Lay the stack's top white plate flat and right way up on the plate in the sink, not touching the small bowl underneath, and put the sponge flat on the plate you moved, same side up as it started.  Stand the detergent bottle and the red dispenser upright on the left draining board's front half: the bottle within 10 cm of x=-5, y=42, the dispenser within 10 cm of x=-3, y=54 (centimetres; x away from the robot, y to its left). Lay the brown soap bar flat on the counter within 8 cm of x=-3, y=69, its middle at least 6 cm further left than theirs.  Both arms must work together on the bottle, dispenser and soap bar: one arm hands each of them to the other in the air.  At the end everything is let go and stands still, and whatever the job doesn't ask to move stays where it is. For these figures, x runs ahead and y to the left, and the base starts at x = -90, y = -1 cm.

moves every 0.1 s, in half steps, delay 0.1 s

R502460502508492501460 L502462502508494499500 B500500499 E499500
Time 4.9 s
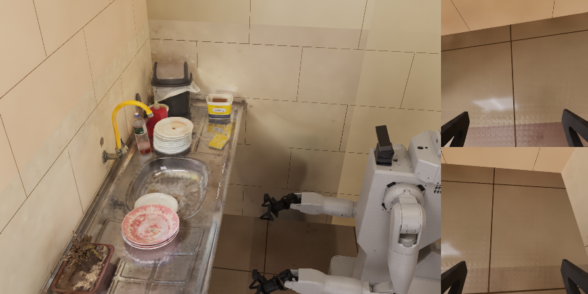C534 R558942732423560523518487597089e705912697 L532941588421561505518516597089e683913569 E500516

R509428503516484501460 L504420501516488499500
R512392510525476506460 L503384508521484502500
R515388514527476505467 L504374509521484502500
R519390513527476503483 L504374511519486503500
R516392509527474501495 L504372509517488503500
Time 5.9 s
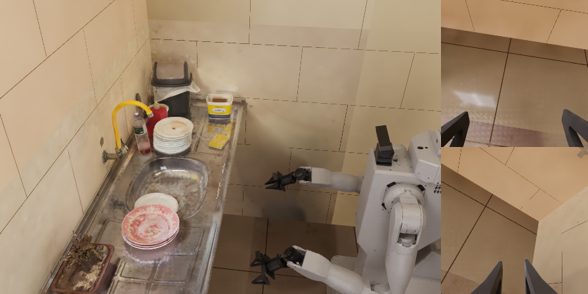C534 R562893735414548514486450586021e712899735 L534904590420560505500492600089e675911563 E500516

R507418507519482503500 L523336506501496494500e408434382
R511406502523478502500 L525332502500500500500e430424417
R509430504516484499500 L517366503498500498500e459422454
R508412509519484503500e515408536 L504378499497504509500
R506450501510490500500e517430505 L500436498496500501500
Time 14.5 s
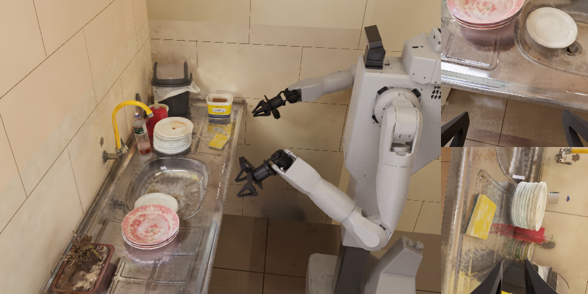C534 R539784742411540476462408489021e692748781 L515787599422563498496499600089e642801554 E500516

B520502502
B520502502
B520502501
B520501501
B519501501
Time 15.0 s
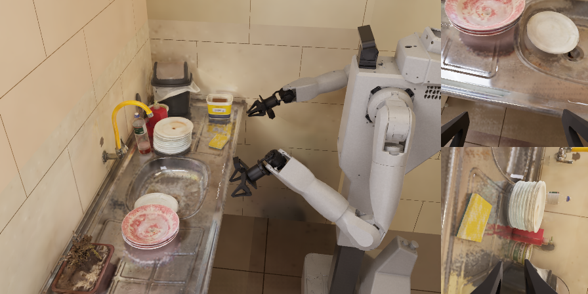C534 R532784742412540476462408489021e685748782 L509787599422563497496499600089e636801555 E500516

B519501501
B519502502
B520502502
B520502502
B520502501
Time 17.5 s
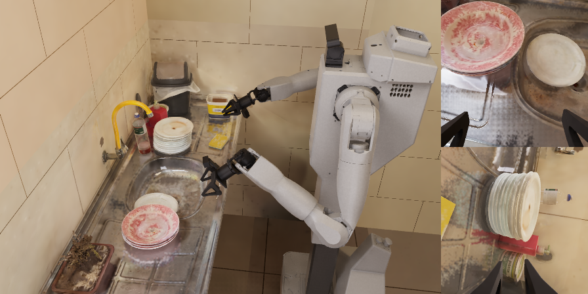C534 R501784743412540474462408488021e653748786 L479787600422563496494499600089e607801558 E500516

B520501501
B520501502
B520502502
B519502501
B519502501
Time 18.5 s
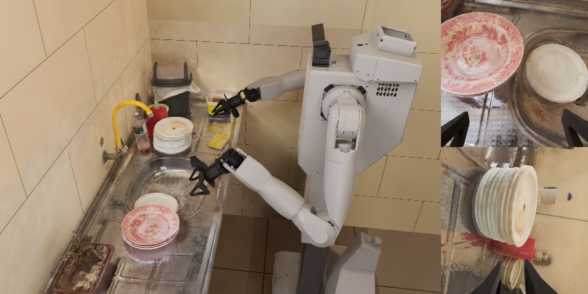C534 R487784744412540474462408488021e639748787 L467787600423563496494499600089e595801559 E500516

B520501501
B515501501
B510501501
B505501500
hold
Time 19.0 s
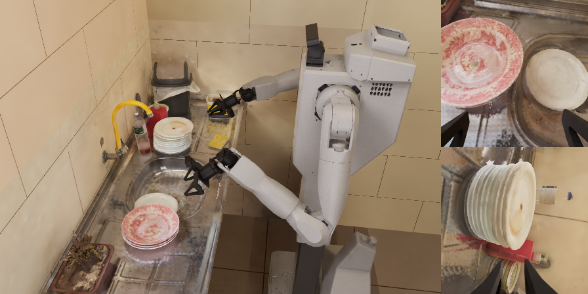C534 R483784744412540474462408488021e635748788 L462787601423563496494499600089e591801559 E500517

hold
hold
E500642
E500642
E500599
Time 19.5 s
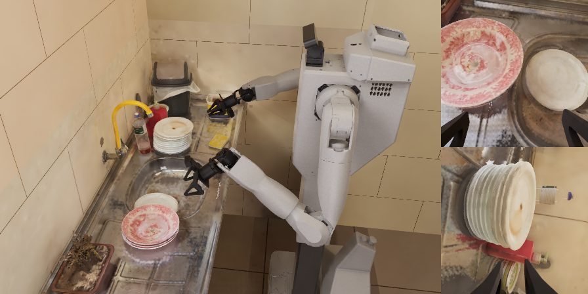C534 R482784744412540474462408488021e634748788 L462787601423563496494499600089e590801559 E500526

E500526
hold
hold
R483514496
R466528491500504500500
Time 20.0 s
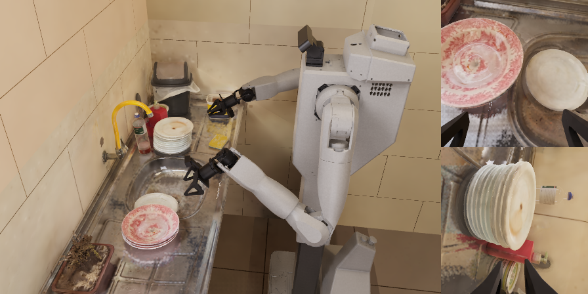C534 R482785745412540474462408487021e633750787 L462787601423563496494499600089e590801559 E500544

R456528488498506500500
R458512488496506503500
R464506491
R473506496
R475502497
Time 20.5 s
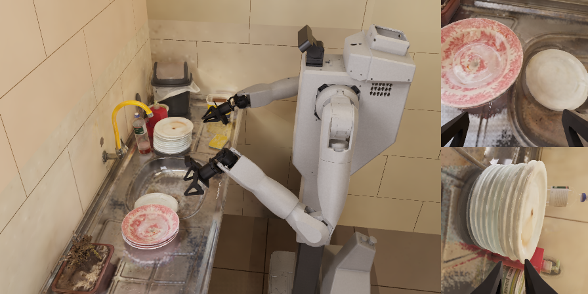C534 R474792742412540476461408490021e628760782 L462787601423563496494499600089e590801559 E500544

R479500497
R483502494
R485502492
R485502494
R483500494
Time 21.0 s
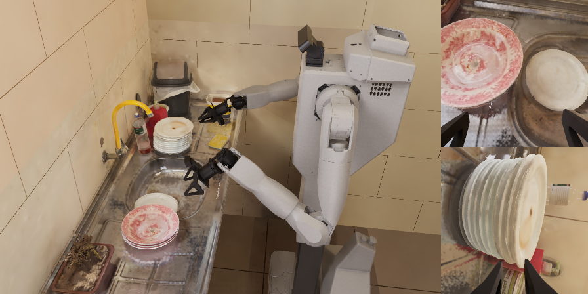C534 R471793741411540477461408490021e624763780 L462787601423563496494499600089e590801559 E500544

R487498496
R494498497
R498496498
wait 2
R487502492
R474506485
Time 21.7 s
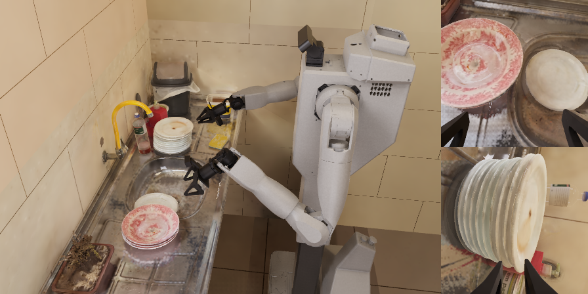C534 R469793741411540477461408489021e622765779 L462787601423563496494499600089e590801559 E500544

R466502485
R466496489
R469492494
R473494496
R477500493
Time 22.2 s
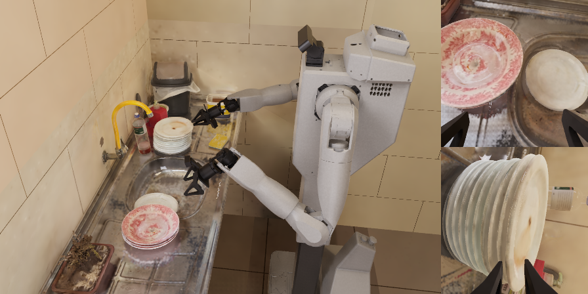C534 R461795738411540477461408490021e616769775 L462787601423563496494499600089e590801559 E500544

R479506495
R483504496
R485502496
R492502497500502500479
R498500498500502500479
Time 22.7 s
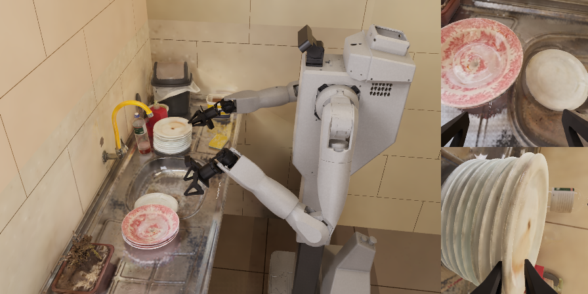C534 R458796737411540477461408490015e613771773 L462787601423563496494499600089e590801559 E500544

R500496500500500500491
R500498500500500500492
R500498500500500500492
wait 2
R506482501499500504492
R510466503497500508492
R516454502498500512492
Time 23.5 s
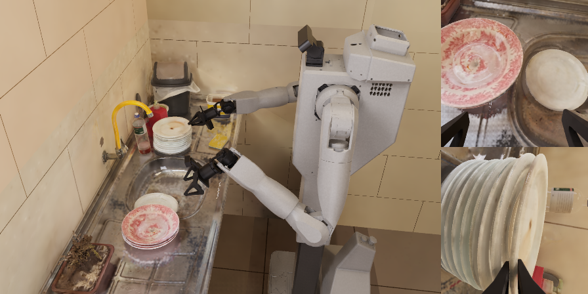C534 R458794737410537477465407491007e613771773 L462787601423563496494499600089e590801559 E500544

R519452505496500515493
R519452505496500515495
R517442504495500519495
R508450499496500515495
R498462502497500510495
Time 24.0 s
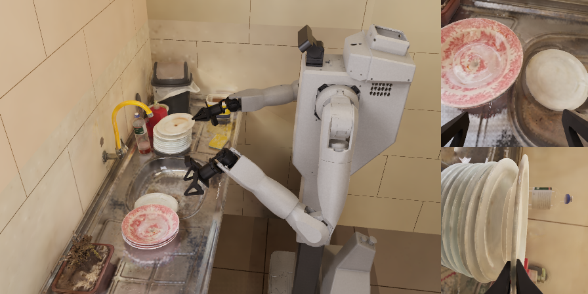C534 R462788738408529476471404493005e619769775 L462787601423563496494499600089e590801559 E500544

R496480501
R496482501
R496480501
R496480501
R496484501
R498486500
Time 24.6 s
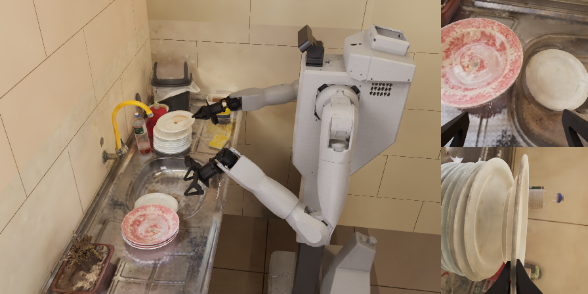C534 R462786738407527476474404493005e619769775 L462787601423563496494499600089e590801559 E500544

R498488500
R498490500
R500494500
R500496500
R500496500
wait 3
R499500478500496500495 L504498497500506500500
R496502456500490500495 L506496497500510500500
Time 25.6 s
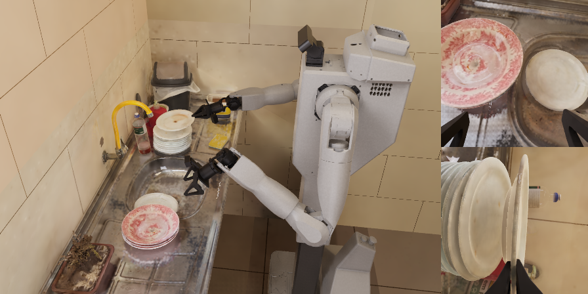C534 R462784738407526475475403494005e619769775 L462787601422563496494499600089e591801558 E500544

R495504436500486500495 L509498491498512502500
R496504428500486498495 L511496490498514502500
R496504428500486500495 L511498488498516502500
R494504428500486500495 L511496488498518502500e499456407
R492504430500486500495 L510494486498518502500e496446396
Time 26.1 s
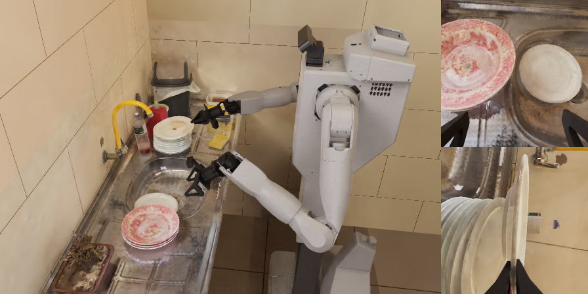C534 R461786722410527465475404490005e615772772 L464787600422562508508498600089e592796544 E500544

R492504430500486500495 L512494484496518503500e493438392
R494504430500486500495 L512496488498518502500
R495506432500486500495 L514498488498518500500
R493510432500486500495 L512498488498518500500e491426406
R491512433500486500495 L511496488498518502500e486414399
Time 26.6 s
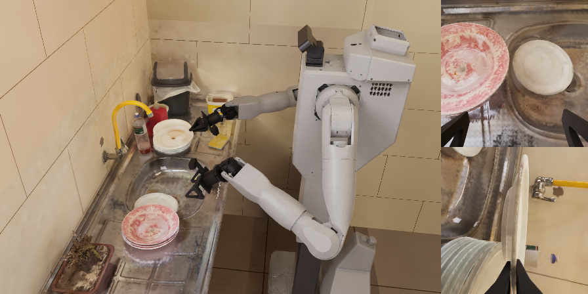C534 R461788707415526455477404487005e609776768 L467787599423561518522498598089e591785526 E500544

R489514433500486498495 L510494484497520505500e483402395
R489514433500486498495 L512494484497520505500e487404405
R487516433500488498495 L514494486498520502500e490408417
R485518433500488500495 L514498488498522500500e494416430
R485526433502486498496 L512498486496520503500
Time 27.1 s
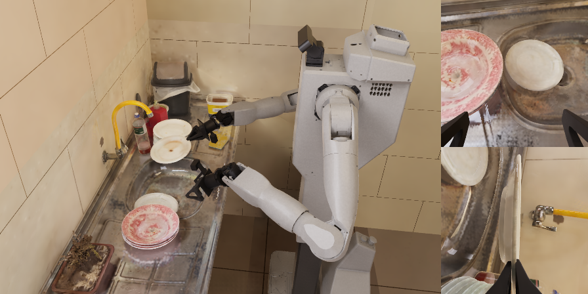C534 R458790691420525445479403485002e602780762 L469786597425559530536498593089e589769508 E500544

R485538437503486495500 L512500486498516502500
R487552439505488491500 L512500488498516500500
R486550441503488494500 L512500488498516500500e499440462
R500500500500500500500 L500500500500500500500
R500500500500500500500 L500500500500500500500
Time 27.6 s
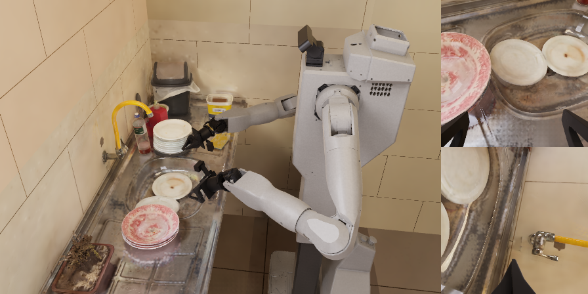C534 R454794678426525437482403483000e594784755 L472785595430558540549499587089e589756498 E500544

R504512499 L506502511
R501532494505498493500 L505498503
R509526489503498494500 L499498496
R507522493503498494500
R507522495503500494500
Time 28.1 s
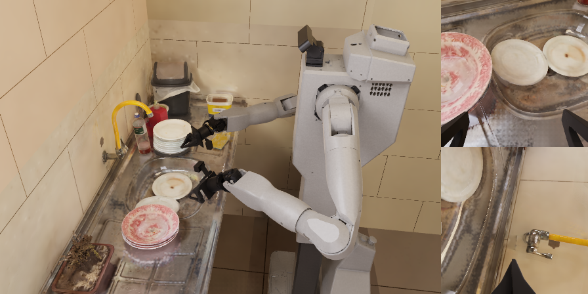C534 R453792679425523437484403484000e594783755 L473786596430558542550497587089e589756498 E500544

R507522495503500495500
R505514495
R504510497
R502504500
hold
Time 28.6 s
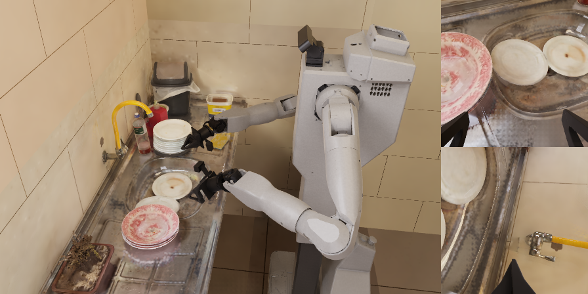C534 R453793678426524437483403483000e594784755 L473786596430558542550497587089e589756498 E500544

hold
hold
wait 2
R508494513501502496540 L492510515493508505460
R516492526503504492540 L484522530485516510460
R525488537503506490540 L474526544484522512460
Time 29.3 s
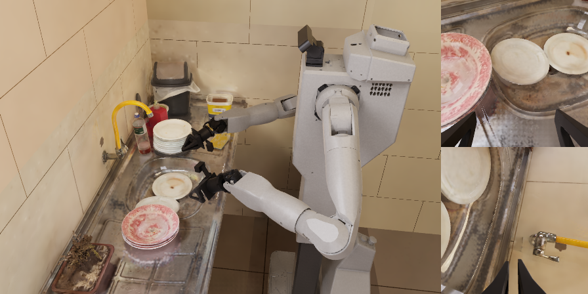C534 R455795678426527438479404482019e595783756 L473789597431559542553502585065e588756499 E500544

R525484551505508489540 L464518545482524515475
R525486553505508489540 L462518546482524515491
R529488549505506489533 L466522547482524515500
R531488546505506489516 L464522547482524515500
R529486549505508489505 L466522549482524515500
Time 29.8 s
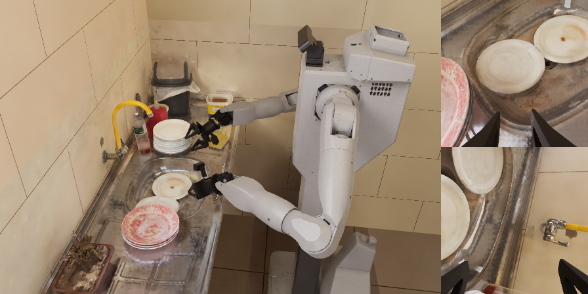C534 R461793688426537443469407480086e601779763 L468798609434559546569522569029e578760504 E500544

R527484549505508489500 L464520549482524517500
R529486547505506489500 L465520551482524517500
R529488547505506489500 L465522551482524515500
R529488549505508489500 L465522551482524515500
R529486547505508489500 L465522551482524515500
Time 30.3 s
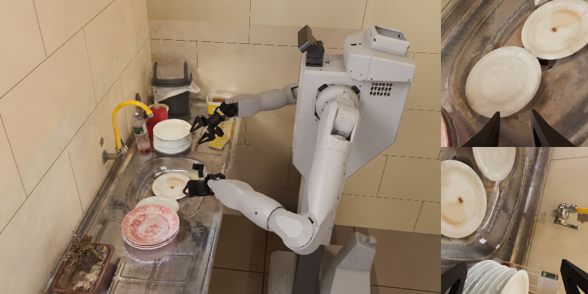C534 R468791699427546450458411479088e607773771 L461808620438560550578542547029e566764511 E500544

R530486544505506489500 L467522551482524515500
R531486546504506487500 L467522553482524515500
R529486549506506487500 L467522553480524515500
R527486547507508489500 L467524553480524515500
R526486545505508489500 L467522555482524515500
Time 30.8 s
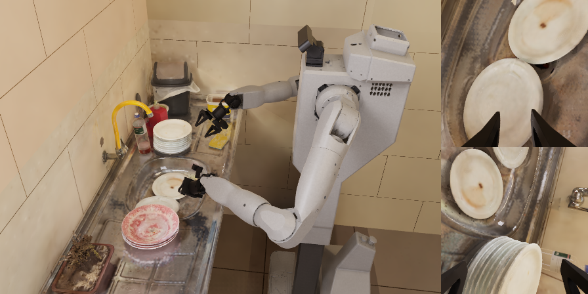C534 R475788712429557458447418479088e613764778 L454818633442562552579559517029e554766521 E500544

R525490537503506492500 L467524555482524515500
R523492533503504492500 L469524555482524513500
R515494518 L471526552482524513500
R505494507 L471528550482524515500
R500494500 L476536546482522513500
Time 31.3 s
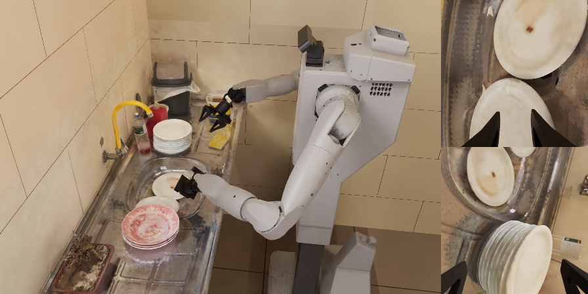C534 R479787718431561461442422479088e616759783 L449826643445564554573568492029e545767530 E500544

R500494500 L485542540483520510500
R500494500 L492524527491512505500
R500494500 L496524519495510505500
R500494500 L498528512495510505500
R500494500 L497532508493508505500
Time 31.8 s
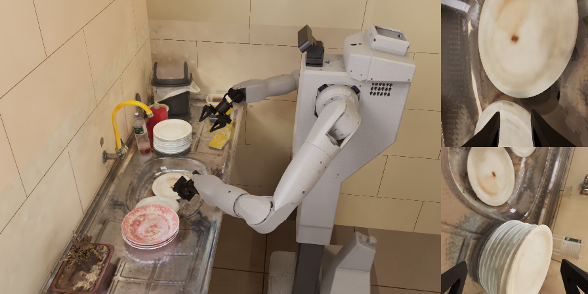C534 R479787718431561461442422479088e616759783 L447835649448566554565572475029e539768538 E500544

R500496500 L500524512494506503500
L502514516496506503500
L498508512
L497508506496502503500e502508512
L501512506496504503500
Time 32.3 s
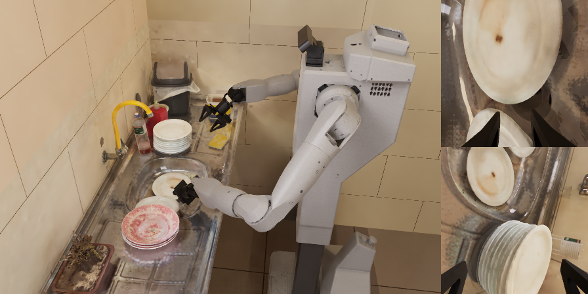C534 R479787718431561461442421479088e616758783 L446841650449567554562572469029e538769540 E500544

L503512510
L503514508498504500500
L503510506
L503502506
L501496504
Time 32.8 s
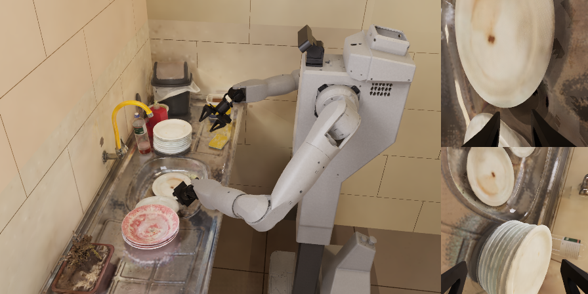C534 R479787718431561461442421479088e616758783 L446843651449568554561572466029e539770542 E500544

L501496504
L499496504
L499496504
L501496504
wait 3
L501506504
L503514506
L505520509
